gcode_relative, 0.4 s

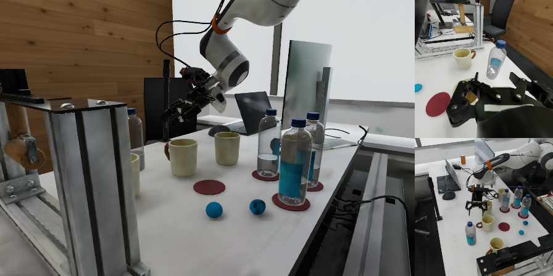R 747 -113 160, 34 80 -50, 93 -37 5, 88. Camera 169 416 303, 59 -77 -25, -79 -61 0

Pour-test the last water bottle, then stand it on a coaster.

G91 G1 X0.0 Y-0.7 Z-0.5 A0.1 B-0.2 C-0.2 S88.4
